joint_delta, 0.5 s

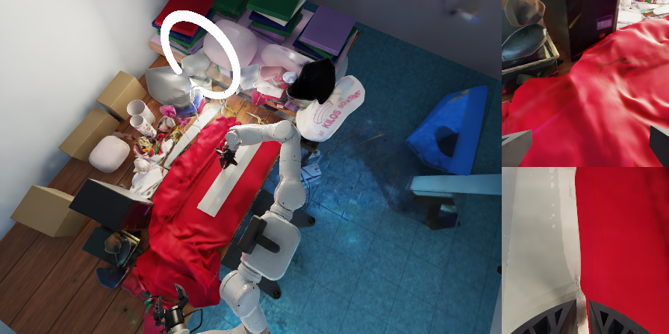R joints 3 -24 -38 -85 48 -5 49, 404 -247 64, 6 61 -79, 99 -10 0, 9. L joints 130 -63 -166 -129 -15 50 -81, 259 411 272, 75 -30 -59, -37 -93 0, 90. Camera 88 -23 1310, 13 -24 -96, -87 -50 1

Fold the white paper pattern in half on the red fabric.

R478480499528507484492491
